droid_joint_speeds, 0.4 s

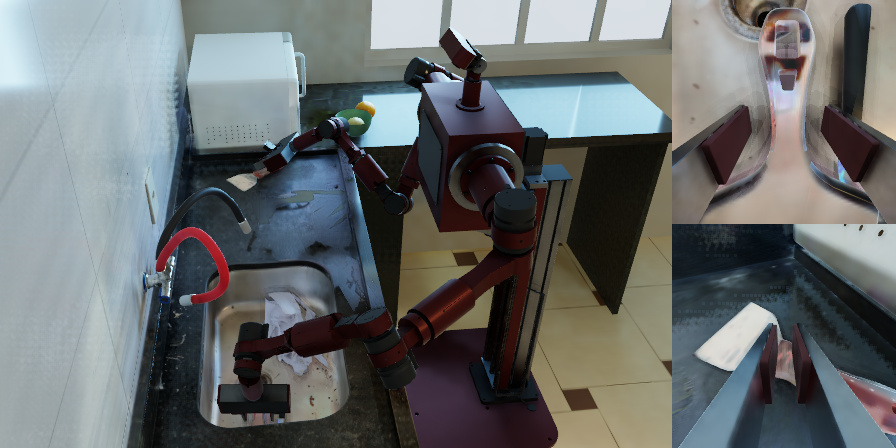R joints 117 -109 -55 -116 -15 72 -22, 534 -479 204, 75 -33 -57, -40 -92 0, 11. L joints 6 54 29 -63 -127 53 85, 563 410 20, -3 -37 -93, -100 9 -1, 58. Camera 502 1559 1351, -9 -82 -56, -99 11 0

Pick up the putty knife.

[-0.02, -0.03, 0.00, 0.08, -0.06, -0.12, 0.07, 0.88, 0.00, 0.00, 0.00, 0.00, 0.00, 0.00, 0.00, 0.38]
